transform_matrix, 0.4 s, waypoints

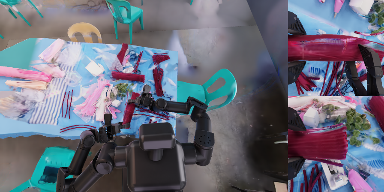R 400 122 100, 22 50 -84, -28 -79 -54, 58. L 244 177 110, 37 -46 -80, -20 -89 42, 57. Camera -11 46 1232, 39 -2 -92, -7 -100 -1
right matrix: 0.933 -0.284 0.219 0.400 -0.358 -0.791 0.496 0.122 0.033 -0.541 -0.840 0.100; gripper: 0.058
left matrix: 0.905 -0.202 0.375 0.244 -0.006 -0.886 -0.464 0.177 0.426 0.418 -0.803 0.110; gripper: 0.057

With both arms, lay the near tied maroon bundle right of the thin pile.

right matrix: 0.926 -0.255 0.278 0.482 -0.364 -0.799 0.479 -0.005 0.100 -0.545 -0.833 0.102; gripper: 0.018
left matrix: 0.903 -0.186 0.387 0.325 0.015 -0.888 -0.460 0.042 0.429 0.421 -0.799 0.110; gripper: 0.016
